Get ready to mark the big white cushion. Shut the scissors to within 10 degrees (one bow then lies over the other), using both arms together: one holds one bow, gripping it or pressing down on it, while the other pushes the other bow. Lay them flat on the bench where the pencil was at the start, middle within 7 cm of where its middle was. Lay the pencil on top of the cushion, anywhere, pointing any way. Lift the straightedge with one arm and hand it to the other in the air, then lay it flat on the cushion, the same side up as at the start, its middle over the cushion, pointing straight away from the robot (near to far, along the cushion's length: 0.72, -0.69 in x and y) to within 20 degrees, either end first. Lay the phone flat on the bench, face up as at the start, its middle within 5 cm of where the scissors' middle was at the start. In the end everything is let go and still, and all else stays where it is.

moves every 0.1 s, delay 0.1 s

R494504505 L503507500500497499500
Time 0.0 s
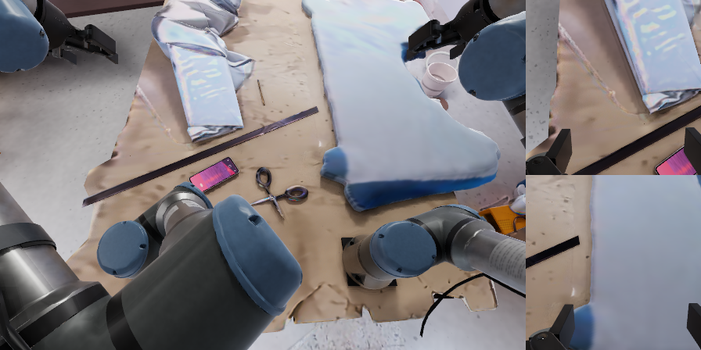C563 R587591369498588547600501502088 L405592368501589546600499500088

R488509510499500500500 L506513500499494499500
R474518522498499500485 L513525501498487497489
R466525529496499499485 L516532501497482496489
R456531537495498499472 L519538501496476494481
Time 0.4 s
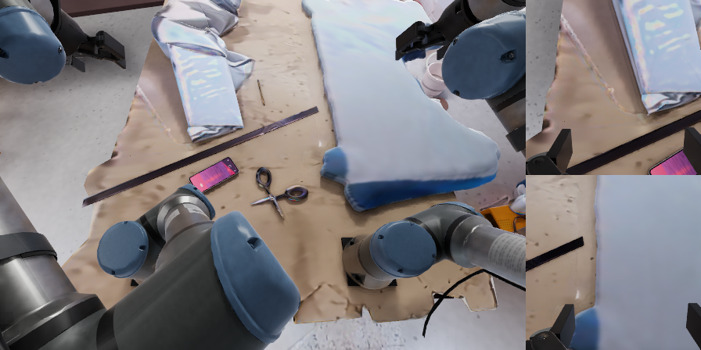C563 R581595374497589546600501503080 L408598368498589545599496511082

R454534540494498499486 L519538500496473493492
R451535542494498499474 L519538501495471493485
R451535542493498499487 L519537501495470493493
R450534541493498499475 L518535501495470493487
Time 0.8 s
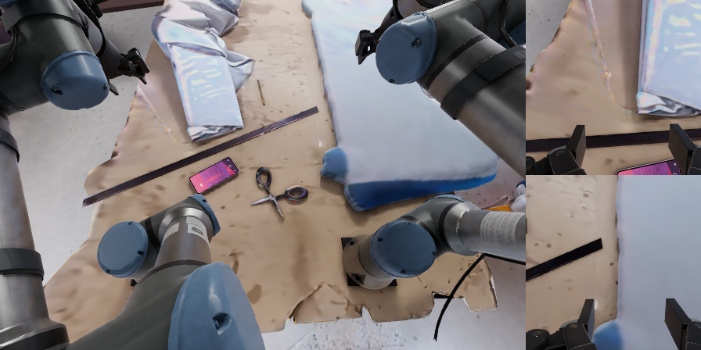C563 R564608388498592539600500506053 L415612368492592538589490545065

R451534542492497499487 L517534500496470493494
R450534541492497499482 L516533500495471493491
R451534542491497499494 L516532500495470493500
R450535541491498499495 L516532501495470492500
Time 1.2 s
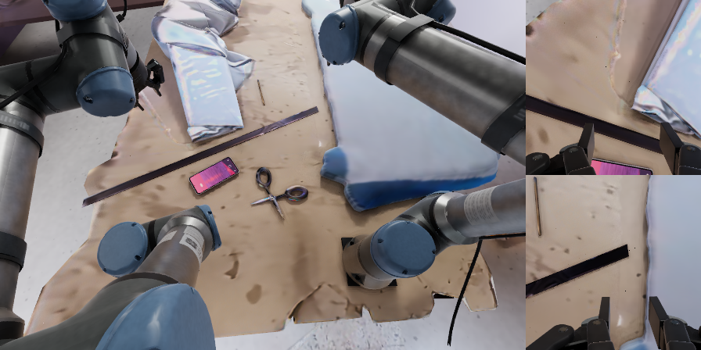C563 R546620403498596529600499509031 L421624368487595528564486575053

R450535542491498499500 L516532500496470492500
R450535541492497499500 L516532500495471493500
R451535541492497499500 L516532500495470493500
R451535541492497499500 L517533501495470493500
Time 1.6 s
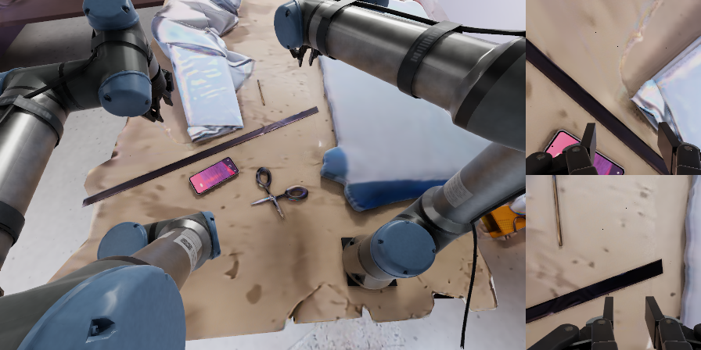C563 R527633419499598518599499512028 L427636369488598518530487594052

R451535541491497499500 L517534500495470493500
R450535541492497500500 L518537500495470493500
R451536541493498499500 L518539500495470493500
R451538540494498499500 L518543501496472493500
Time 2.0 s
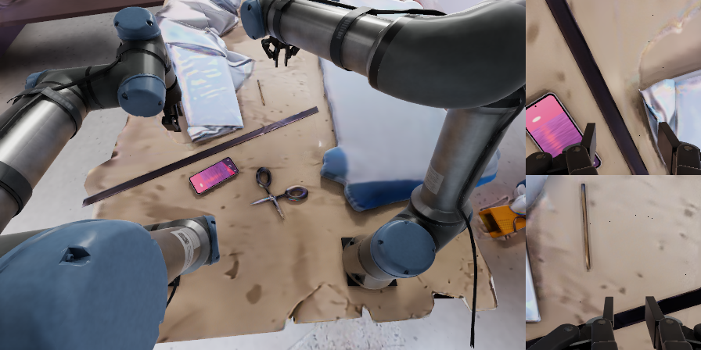C563 R509646434499600508599500516028 L433648369492599507491492599052

R453539540494498499500 L516544501496474493500
R464546530495498500500 L512545500497479494500
R476552520496499500500 L508544500497482495500
R490545508 L504535500498490498500
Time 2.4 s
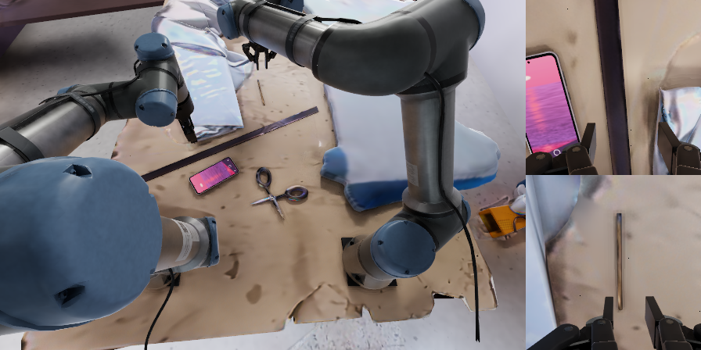C563 R494661446500600501598500518028 L438664369499600501460498592052

R495533504 L501527500499496499500
R499516500 L500513499
R499508500 L500506499
hold
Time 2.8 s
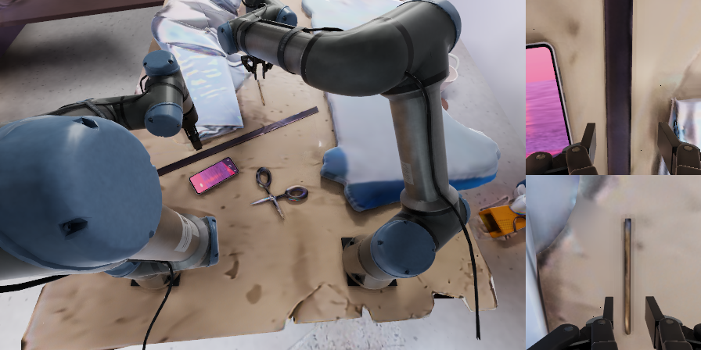C563 R492672448500600500598500518028 L439673369500600500455500589052

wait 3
R500508500 L501508499
R501516500 L501515499
R503533500 L502531498
R503543500 L503541498
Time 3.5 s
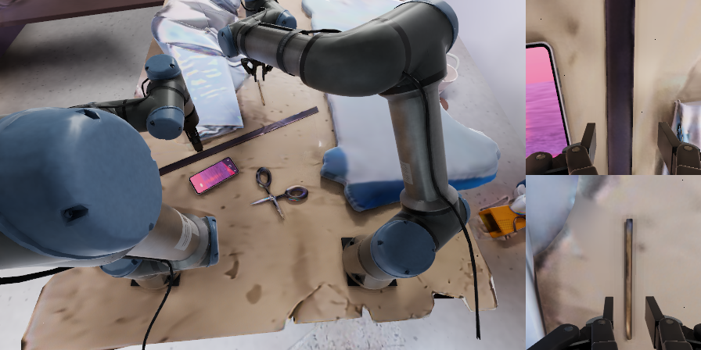C563 R492676448500600500598500518028 L439677369500600500455500589052

R503541499 L503539497
R502531499 L502529499
R502518500 L501516500
R501511500 L501510500
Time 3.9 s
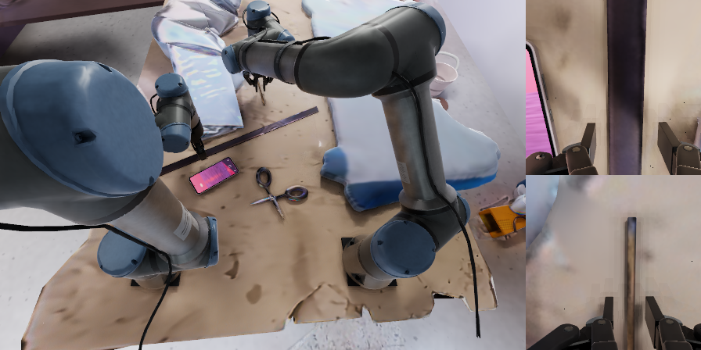C563 R493689448500600500598500518028 L440689368500600500455500589052

R501504500 L501504499
R501502500 L500502499
hold
hold
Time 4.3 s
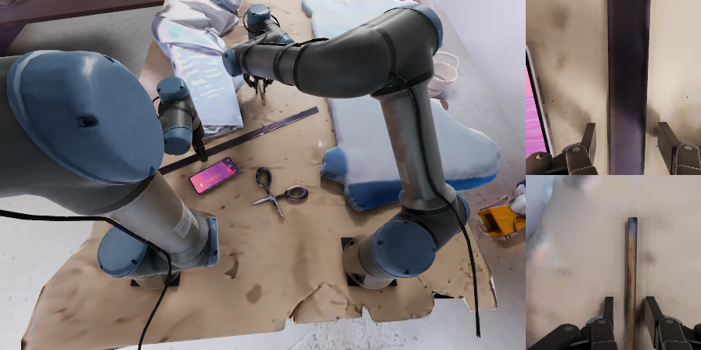C563 R493690448500600500598500518028 L440691368500600500455500589052

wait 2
R500500500500500500473 L500500501500501500460
R500500500500500500472 L500500501500501500460
R500500500500500500473 L500500501500500500460
R500500500500500500488 L500500500500500500468
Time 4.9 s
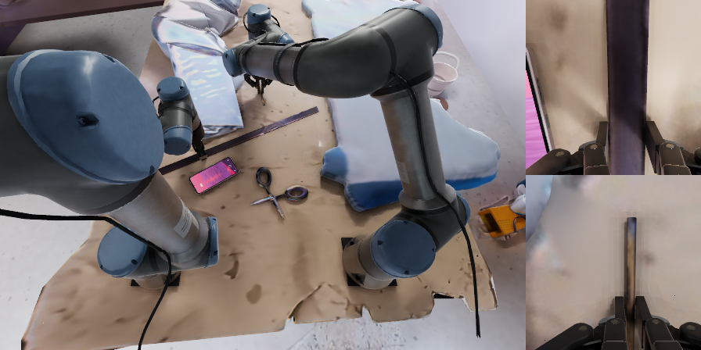C563 R493691448500600500598500518009 L440691368500600500456500590032

R500500500500500500495 L500500500500500500470
R500500500500500500495 L500500500500500500470
R500500500500500500495 L500500500500500500470
hold
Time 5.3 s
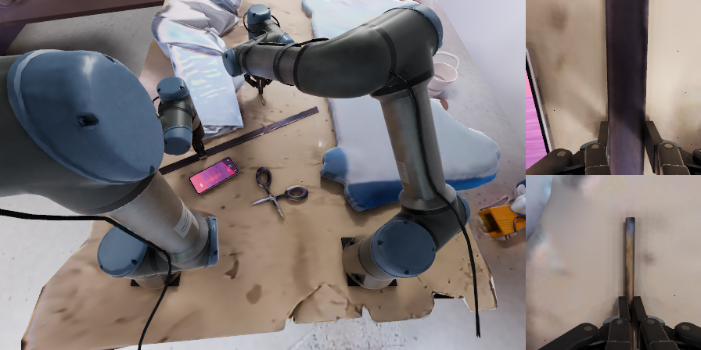C563 R493691448500600500598500518006 L440691368500600500455500589031

hold
hold
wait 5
R500495500 L500496500
R500490500 L500492500
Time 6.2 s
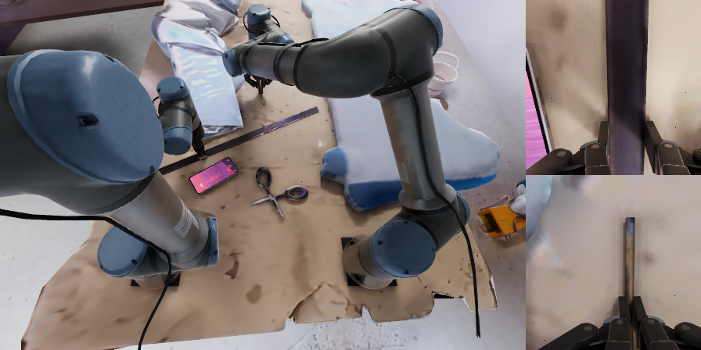C563 R493691448500600500598500518006 L440691368500600500456500590031

R500473500 L500483501
R500459501 L500478501
R507442500 L501466501
R515435499 L501460501
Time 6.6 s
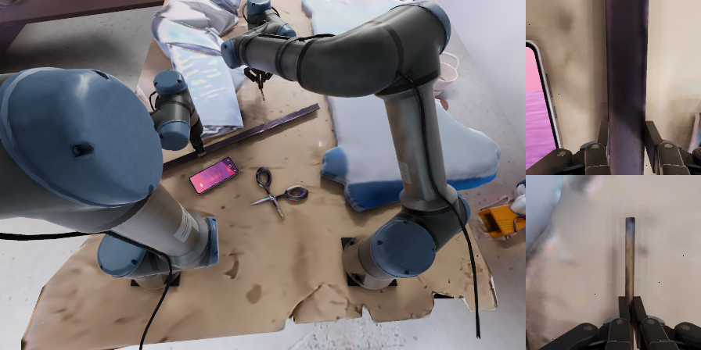C563 R493681447500600499598500518006 L440685368500600500455500590031

R535440496 L504449504
R549452494 L508446506
R564473491 L517444513500504500490
R568485490 L523448517500509500490
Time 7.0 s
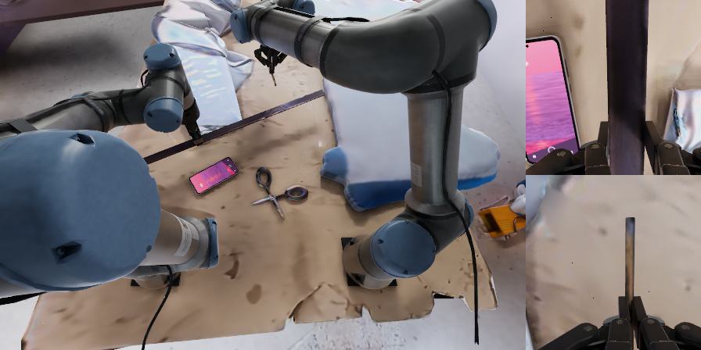C563 R507662446500600499598500518006 L442667370500600500456500590031

R572496490 L531457524500515500490
R571496490 L535465527500518500490
R571497490 L540477531500521500490
R571497490 L541484531500522500490
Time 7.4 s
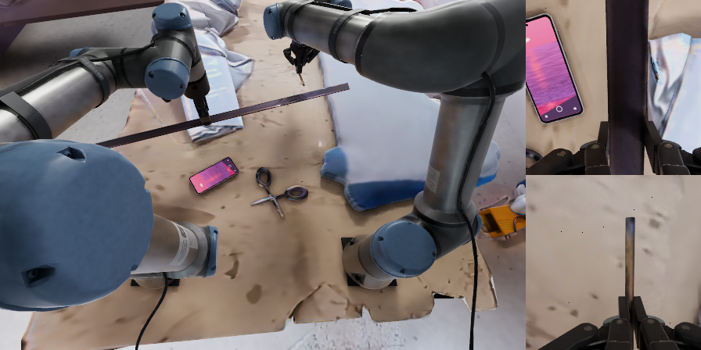C563 R533661442500600499598500518006 L453651379500600500473500596031

R572497490 L542493531500523500490
R571498490 L542496531500523500490
R571499490 L542499531500522500490
R571501491 L542500532500522500490
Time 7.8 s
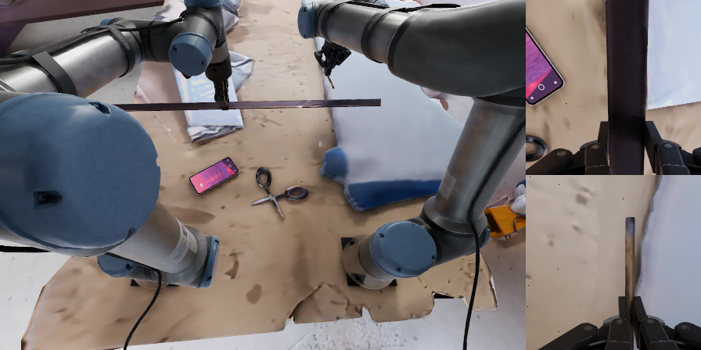C563 R559661439500600499598500518006 L468648390500600500501500600031

R561517492 L542501532500521500490
R549533493 L542501532500520500490
R527542496 L538500528500516500490
R512539498 L533500524500512500490
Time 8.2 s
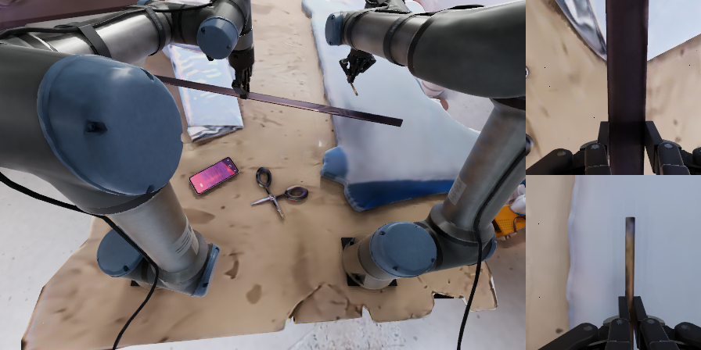C563 R580668436500600500598500518006 L483648402500600500527500596031

R501527500 L523500517500508500490
R501518500 L517500512500505500490
R500507500 L508500505
R500503500 L504500502
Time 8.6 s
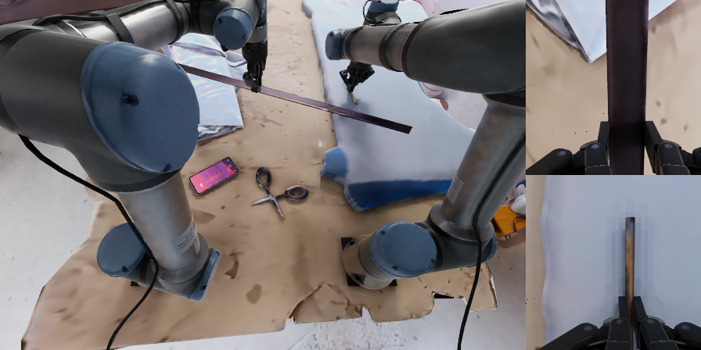C563 R582678436500600500598500518006 L491648408500600500536500593031

hold
hold
R500499500500500500521
R500498500500500500521
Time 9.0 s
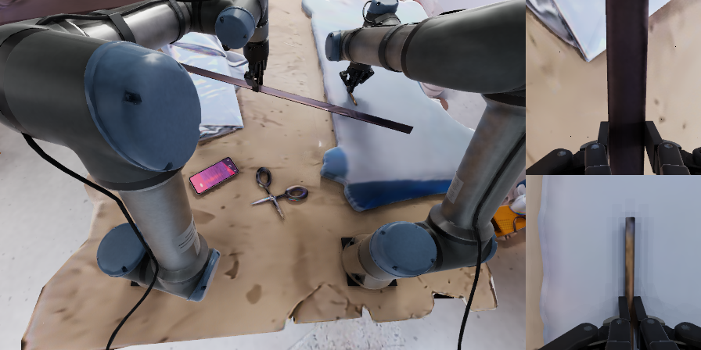C563 R582678436500600500598500518006 L492648409500600500537500593031

R500493500500500500521
R500487501500500500510
R496471499501498500500
R493459497502497501500
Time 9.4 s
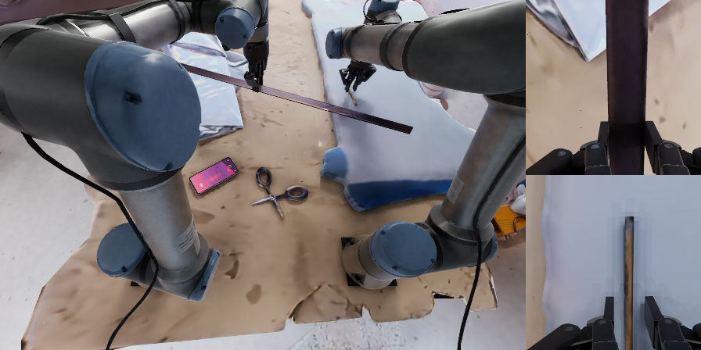C563 R582676435500600499598500519027 L492648409500600500537500593031

R475453486506490504510
R459455477509484507510
R444461467513476510520
R442465466514473511512
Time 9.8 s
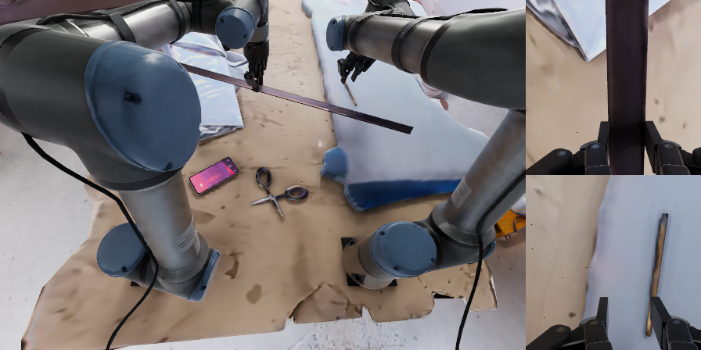C563 R572660430493600507594504533037 L492648409500600500537500593031

R440469465515470513521
R440469466516470513511
R440469465516469513510
R440469464516470513500
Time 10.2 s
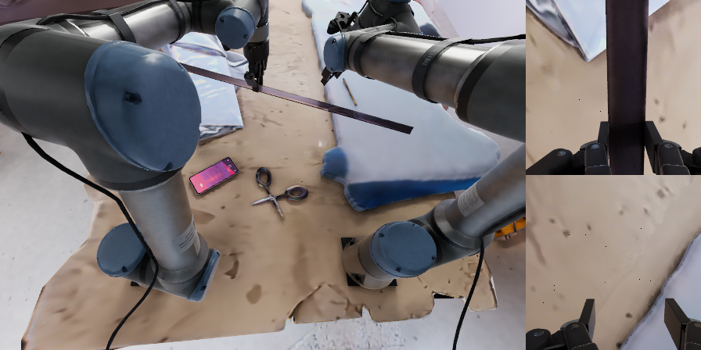C563 R550648417472594519575508566058 L492648409500600500537500593031

R440468464515471512500
R440468464514474512500
R443476469511480509500
R446485473508485507500
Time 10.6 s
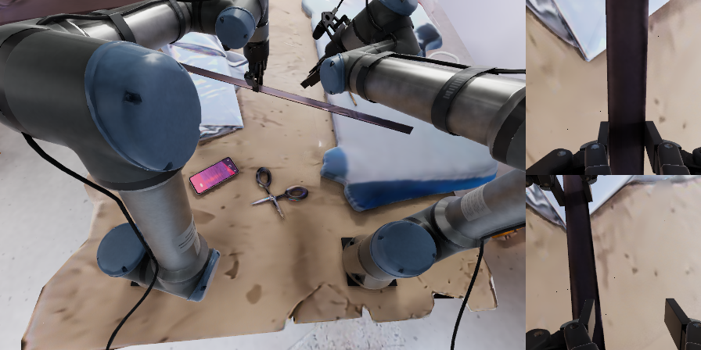C563 R528637404451584522546503589058 L492648409500600500537500593031

R462502487504492503500
R475511497502496501500
R491512503
R496506501
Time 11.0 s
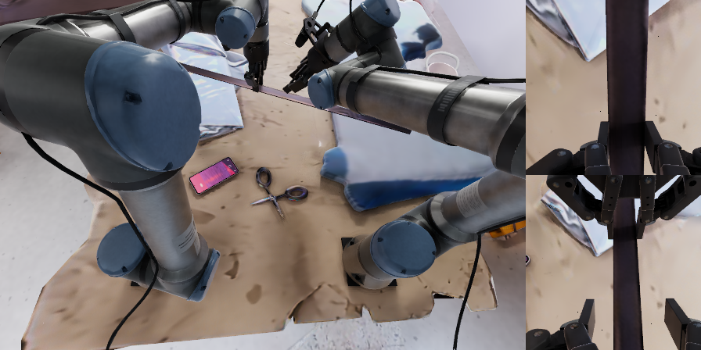C563 R515637399445581521536500593058 L492648409500600500537500593031

hold
hold
R497505501
R494510503
R487520506499501500494
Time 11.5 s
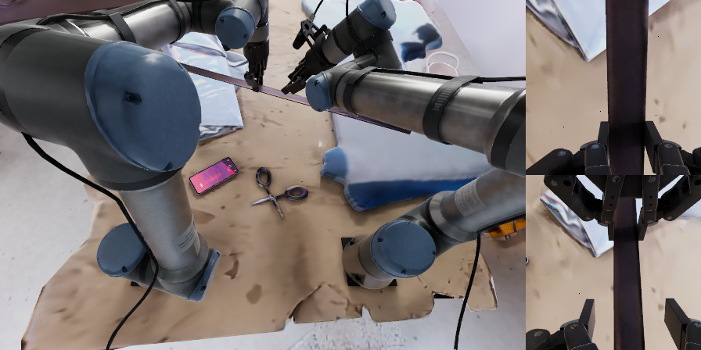C563 R514639400445581522536500593058 L492648409500600500537500593031

R483527508499500500494
R483527507500500500490
R487522506500500500495
R492513503500500500494
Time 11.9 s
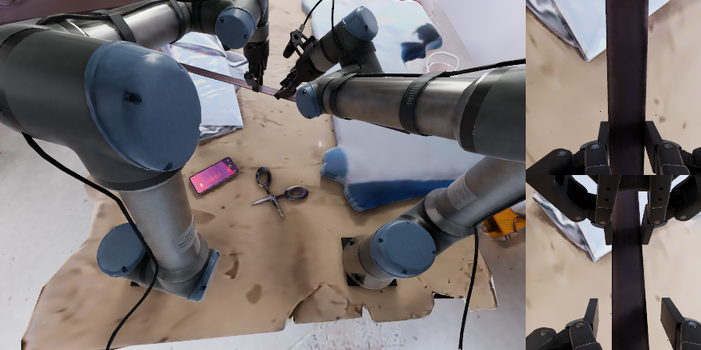C563 R508647402445581521536500593050 L492648409500600500537500593031

R495508502
R498502501
hold
R500499501500500500460
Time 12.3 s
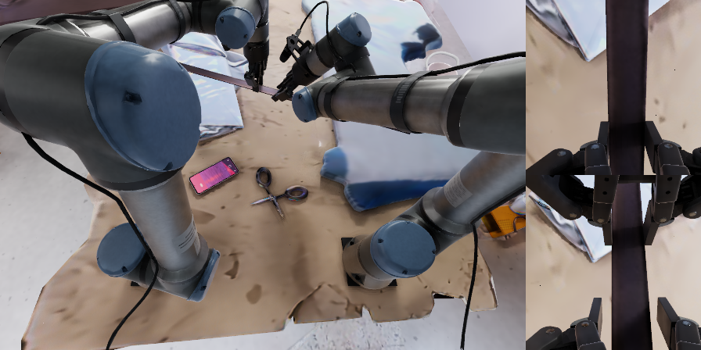C563 R507650403445581521536500593047 L492648409500600500537500593031

R500499500500500500460
R500499500500500500460
R500500500500500500469
R500499500500500500469
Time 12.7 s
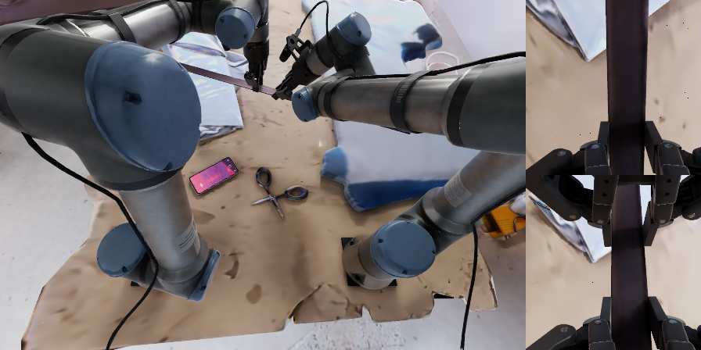C563 R507650403445581521536500593032 L492648409500600500537500593031

R500499500500500500469
hold
hold
L500500500500500500514
L500499500500500500507
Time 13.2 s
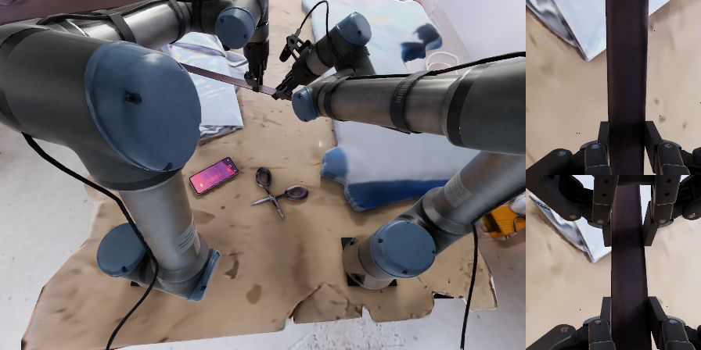C563 R507650403445581521536500593032 L492648409500600500537500593031

L499496500500500500522
L498494500500500501515
R506500502 L496488501500500500513
R512501505 L495484501
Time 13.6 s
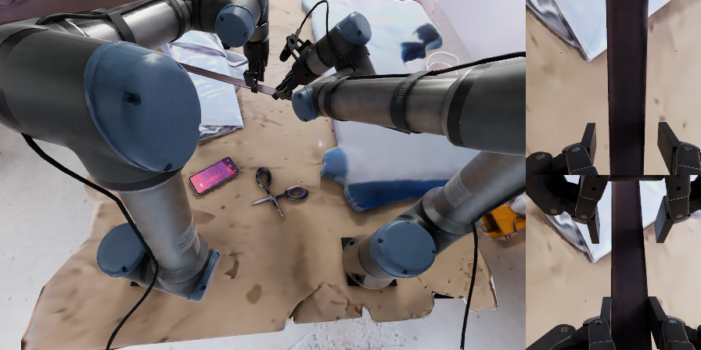C563 R507650403445581521536500593032 L491647409500600500537500593052

R525502510500502500490 L492474499
R533502514500504500490 L489467498
R547504519500511500490 L488473483501500500488
R554505522500515500490 L490485469501501500488
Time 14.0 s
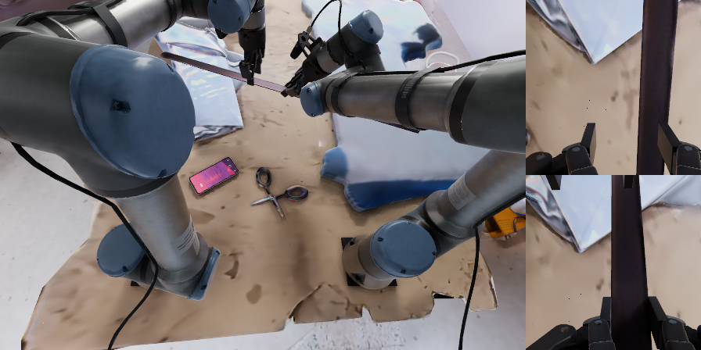C563 R516650407446581523540500592032 L489638408500600500537500593052

R561506524500521500490 L493500454500501500477
R562505525500523500490 L496506451500501500487
R563505525499526500490 L498514448500501500476
R563505525499527500490 L499518448500502500487
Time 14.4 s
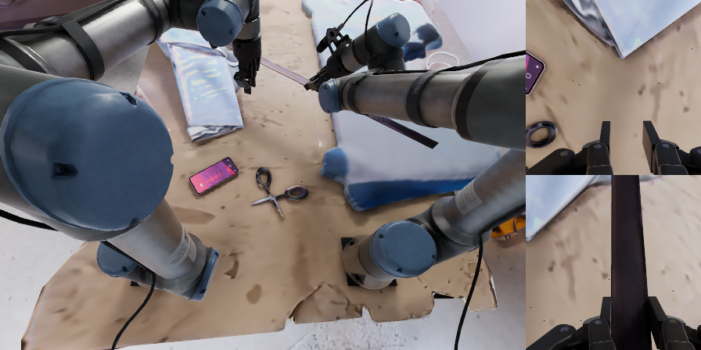C563 R538651416454581537562500578032 L486638392500600500538500593027

R562506524499528500490 L500521448500502500478
R562506524500529500490 L500521448500501500489
R562506524500529500490 L500521448500501500486
R563506524500528500490 L500521448
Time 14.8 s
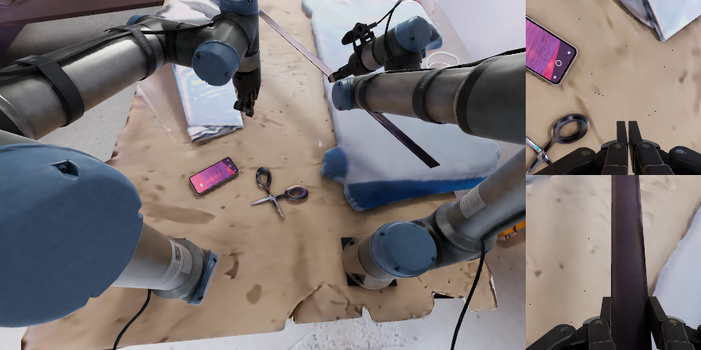C563 R561652425469581551586500552032 L486645373500600500540500592004

R563505525499526500490 L500521448500502500500
R564505525499525500490 L500521448
R563507525500523500490 L500522448
R563510524500520500490 L501523448501501500500
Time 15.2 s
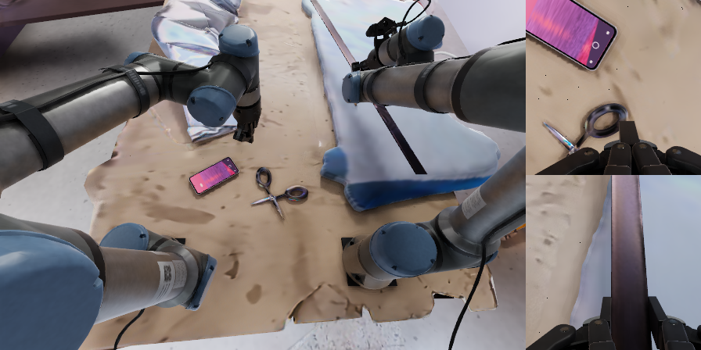C563 R584654435488581557598500521032 L486653354500600500542500591000

R558520523500513500490 L500528458
R554531521500507500490 L500533467
R538542514 L499535479
R526544510 L500534483
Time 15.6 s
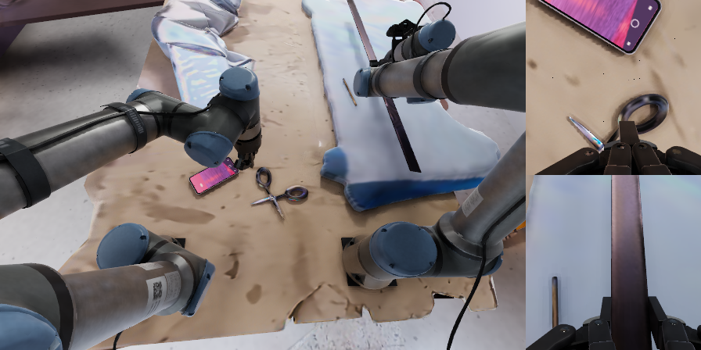C563 R605662443497581559600500505032 L487664340500600501542499591000

R511538504 L500528491
R507531502 L500523495
R502521500 L499512499
R501517500 L499506499
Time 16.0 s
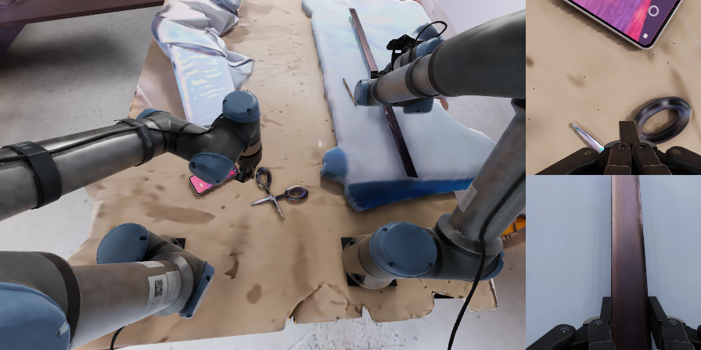C563 R609674445497581559600500505032 L487673336500600501542499591000

R500509499
R500505499
R500502499
R500502499
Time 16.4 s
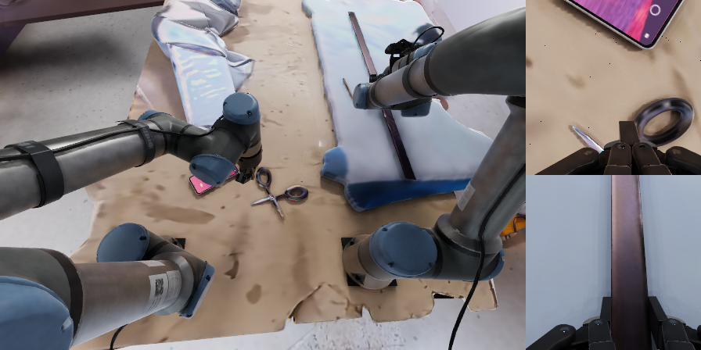C563 R610677445497581559600500505032 L487674336500600500542500591000

R500502499
hold
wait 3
R500500500499500500517
R500499500499500500517
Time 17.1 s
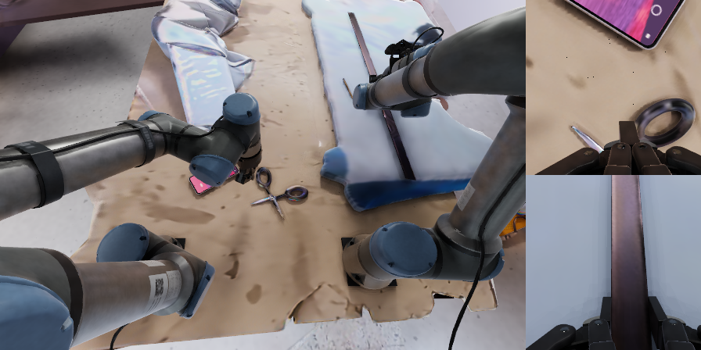C563 R610677445497581559600500505032 L487674336500600500542500591000

R500492499500500500517
R500485498501500500511
R499468492
R498457488
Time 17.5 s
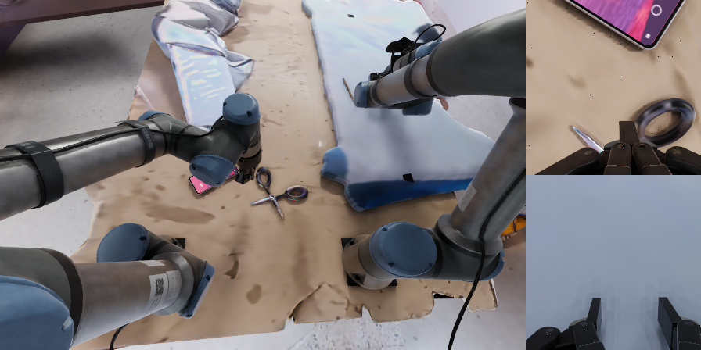C563 R610674444497581559600500505048 L487674336500600500542500591000

R489448473498500499491
R480451461497500499491
R467467447497500499482
R462484443498500499491
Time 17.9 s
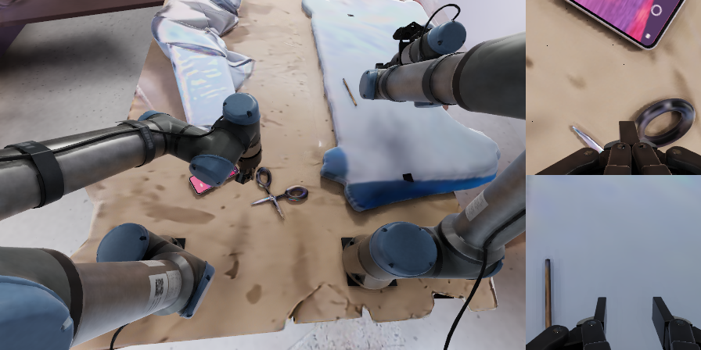C563 R605657433498582557600499505039 L487674336500600500542500591000

R457499439497500498482
R457501439497501498491
R457503439497501498482
R457503440497501499491
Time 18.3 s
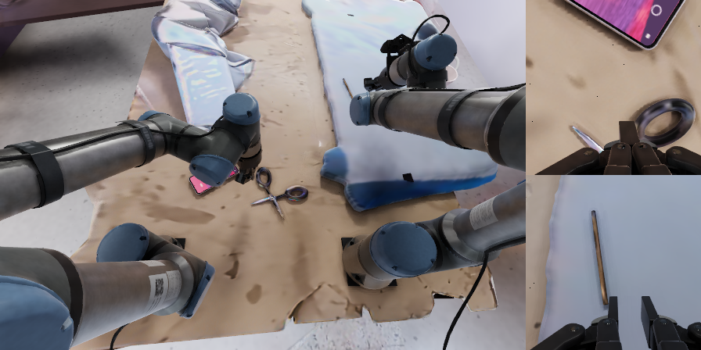C563 R590655411500584554600498505021 L487674336500600500542500591000

R457503440496500498482
R457503440496500498491
R457503439496500498489
R457503439496500499500
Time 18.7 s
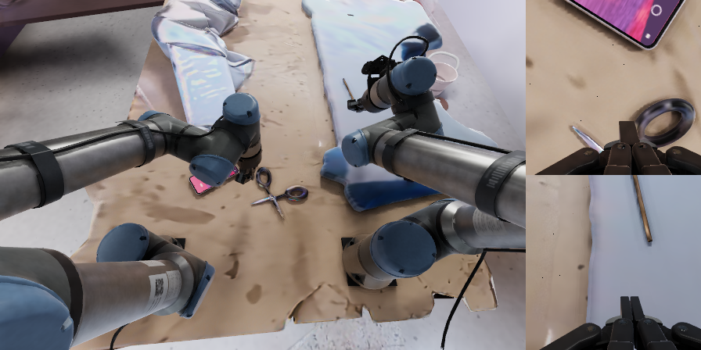C563 R574657389502586550600495504002 L487674336500600500542500591000

R457503439496500498500
R457503440497500498500
R457504440497501498500
R457504440497501499500
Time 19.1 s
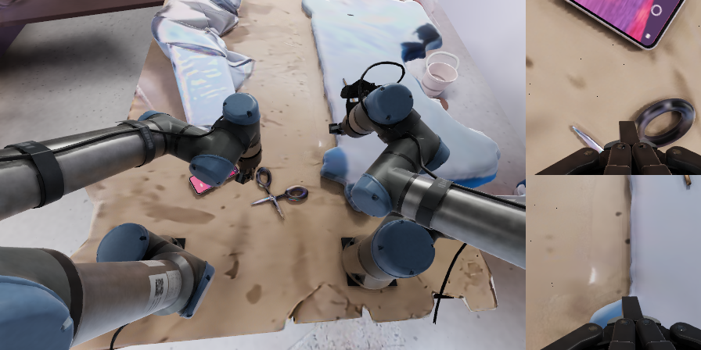C563 R558658366504589546600493504000 L487674336500600500542500591000

R458503440497500498500
R458503440497500498500
R457502440497500498500
R457503440497501499500
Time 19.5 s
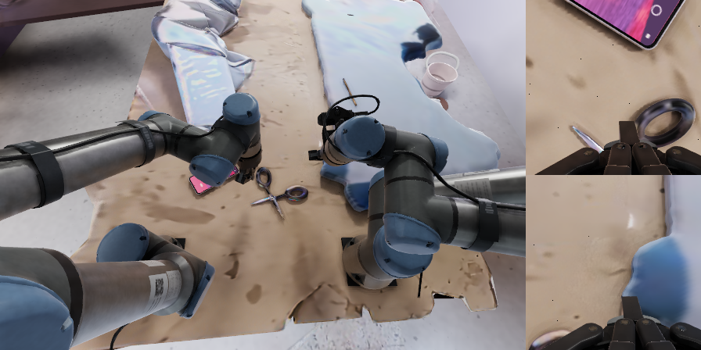C563 R543659344506590542600491504000 L487674336500600500542500591000

R457503439497500499500
R457503439
R466519456498500499500
R474534472
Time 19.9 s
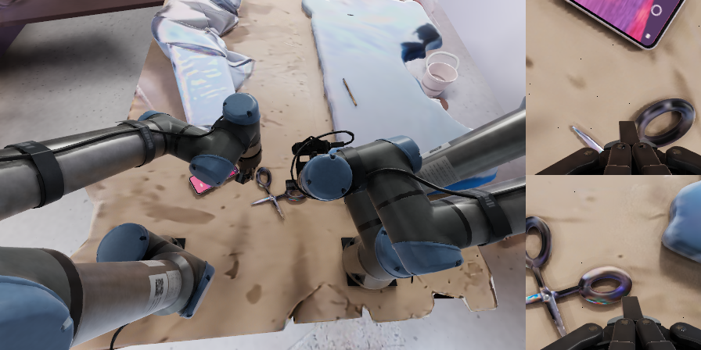C563 R527661322507592539599491504000 L487674336500600500542500591000

R489538494
R497530503
R502515507
R502507503
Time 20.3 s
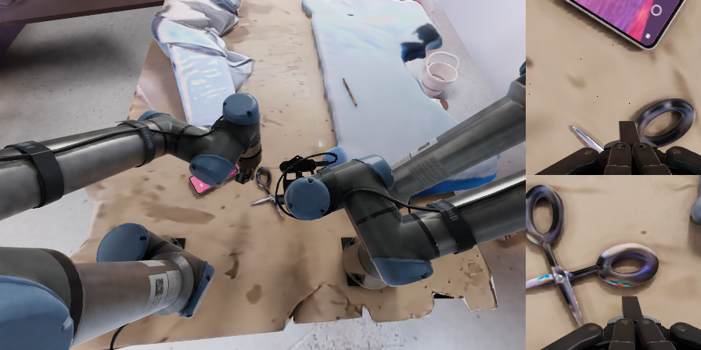C563 R522673319507592538599490504000 L487674336500600500542500591000

R500500500
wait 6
R501506506 L500507500499501500500
R503513511 L501513500
R505528517 L501528499
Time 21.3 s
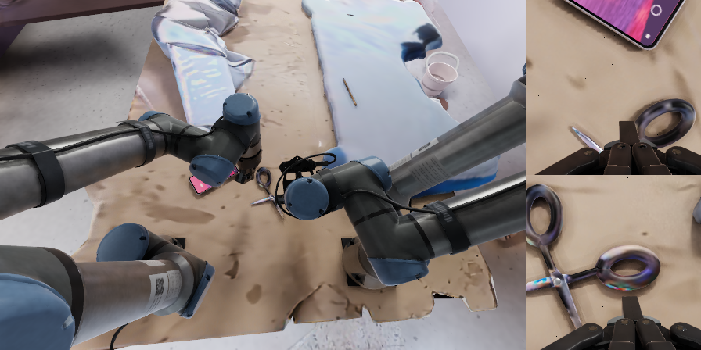C563 R522675320507592538599490504000 L487675336500600500543500590000

R506536519 L501537498
R505531514 L501536498
R503520506 L501528499
R500509500 L501516499
